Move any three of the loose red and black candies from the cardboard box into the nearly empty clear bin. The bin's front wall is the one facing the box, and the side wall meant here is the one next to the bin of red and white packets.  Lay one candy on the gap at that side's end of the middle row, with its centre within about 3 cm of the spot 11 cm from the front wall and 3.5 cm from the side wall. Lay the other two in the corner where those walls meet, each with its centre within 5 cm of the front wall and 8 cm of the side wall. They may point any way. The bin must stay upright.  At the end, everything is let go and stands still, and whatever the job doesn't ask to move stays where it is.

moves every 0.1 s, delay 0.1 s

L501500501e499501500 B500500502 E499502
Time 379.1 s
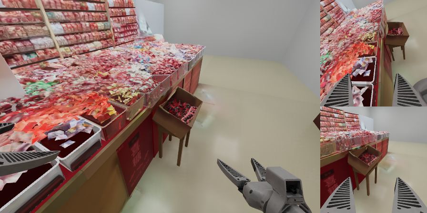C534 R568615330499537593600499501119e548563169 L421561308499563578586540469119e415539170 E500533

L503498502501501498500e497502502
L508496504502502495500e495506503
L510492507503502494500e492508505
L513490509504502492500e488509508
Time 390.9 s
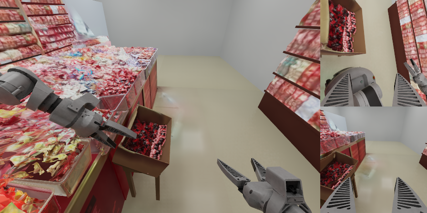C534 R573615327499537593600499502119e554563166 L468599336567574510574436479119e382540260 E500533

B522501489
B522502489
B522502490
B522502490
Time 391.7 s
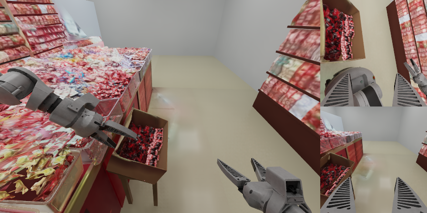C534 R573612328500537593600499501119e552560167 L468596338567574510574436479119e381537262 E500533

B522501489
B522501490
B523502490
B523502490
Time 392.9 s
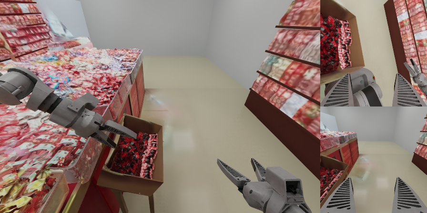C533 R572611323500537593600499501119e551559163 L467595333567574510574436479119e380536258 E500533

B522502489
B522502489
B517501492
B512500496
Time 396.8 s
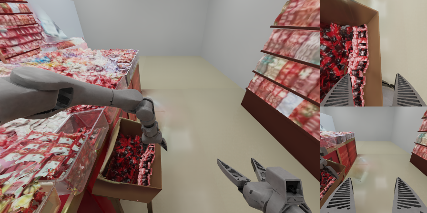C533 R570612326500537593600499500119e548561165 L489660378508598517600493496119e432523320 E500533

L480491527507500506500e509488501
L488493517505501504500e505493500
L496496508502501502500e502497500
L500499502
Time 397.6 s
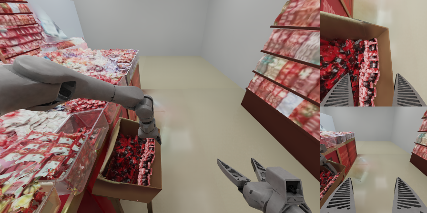C533 R570612326500537593600499500119e548561165 L483657385502597524600499496119e436520321 E500533

L502510504501500500460
L502513505500500500460
L502514505500499499465
L501515503500500500473
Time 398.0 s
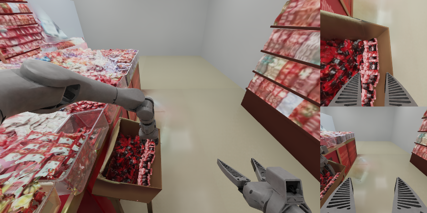C533 R570612326500537593600499500119e548561165 L484662387502597524600499496042e438524321 E500533

L501516503500500500494
L500516503
L499516502
L499516502
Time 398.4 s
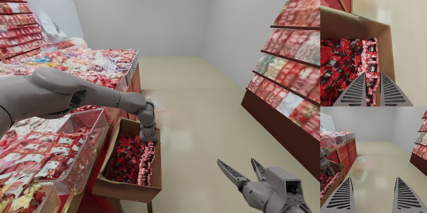C533 R570612326500537593600499500119e548561165 L484667388502597524600499496039e441527322 E500533

L500516502
L500516502
L500516502
L499517502
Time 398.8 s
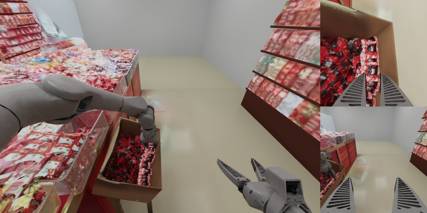C533 R570612326500537593600499500119e548560165 L484673390502597524600499496039e444532322 E500533

L499517502
L500516502
L500516502
L500512501
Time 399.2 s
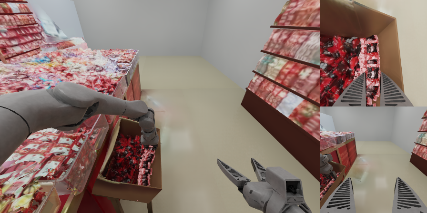C533 R570612326500537593600499500119e548561165 L484678391502597524600499496039e448536321 E500533

L499508500
L500504500500500500481
L499502499500500500481
L500502499500500500489
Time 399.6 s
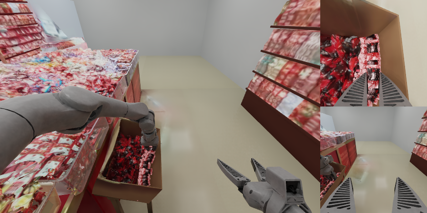C533 R570612326500537593600499500119e548561165 L484680392502597524600499496029e449538321 E500533

L500501499500500500492
L500501499500500500492
L500501499500500500492
L499488496500501500490
L497475493500502500490
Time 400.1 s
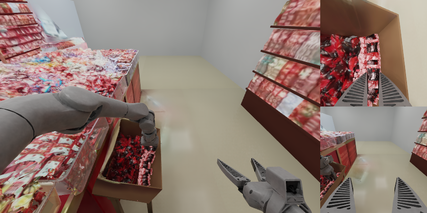C533 R570612326500537593600499500119e548561165 L484679390502597524600499495029e447535321 E500533

L491457493500504501490
L486447493500506501490
L480446494500511502490
L474449495501516502490
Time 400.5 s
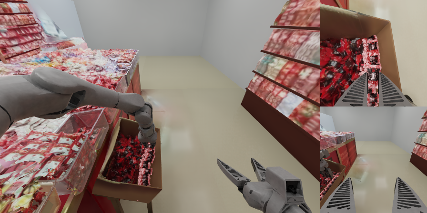C533 R570612326500537593600499500119e548560165 L480663386502597523599501485029e437522321 E500533

L471450496501519503490
L468451495500518503490
L468451496500518503490
L468452495500518503490
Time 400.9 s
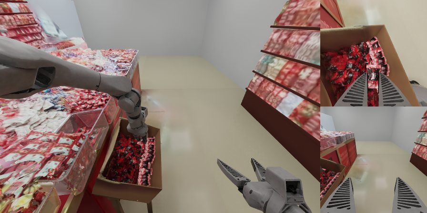C533 R570612326500537593600499500119e548560165 L468645383505598522591505459029e426507316 E500533

L468452495501518503490
L468452494501518503490
L468452494500518503490
L468453494500518503490
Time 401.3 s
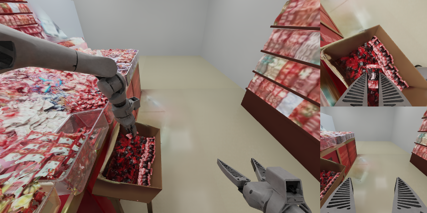C533 R570612326500537593600499500119e548560165 L455625380506598520574509433029e416494306 E500533

L468453494500518503490
L469453493500518503490
L470452494501517502490
L470452494501517502490
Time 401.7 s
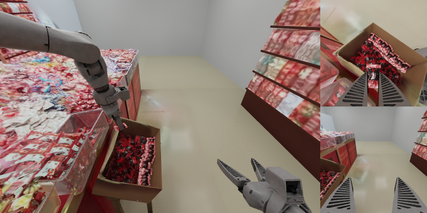C533 R570612326500537593600499500119e548560165 L443611376506598517556510418029e409486298 E500533

L470453497501518502490e490474468
L470454498501519502490e492476470
L468456500502519502490
L466459500502519502490
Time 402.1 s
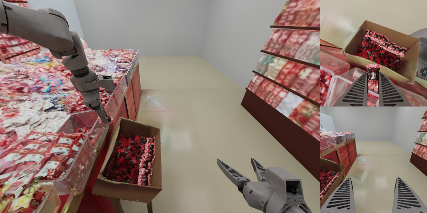C533 R570612326500537593600499500119e548560165 L427594373506599514529511405029e404478286 E500533

L464462500502519502490
L462464500502519502490
L467469500502516501490
L473474500501513501490
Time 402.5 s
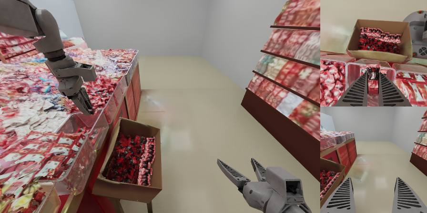C533 R570612326500537593600499500119e548560165 L413582372506599513505512401029e400476279 E500533

L485485500501507500490e500497495
L495494502
L502496503
L502497502
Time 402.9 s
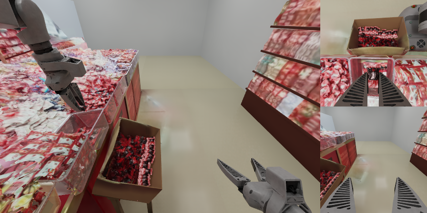C533 R570612326500537593600499500119e548560165 L410580372506599513501513401029e399475277 E500533

L502497501
L502497501
L502499501
hold
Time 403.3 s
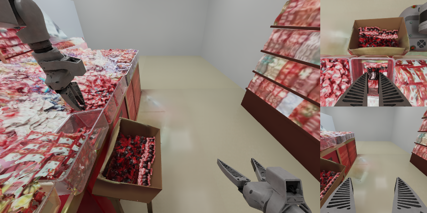C533 R570612326500537593600499500119e548560165 L410580372507599513501513401029e400475278 E500533

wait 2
L498505500499500500490e502501505
L492520499495499501490e506506516
L484541497491498502490e510514531
L479559493487498502490e514523542
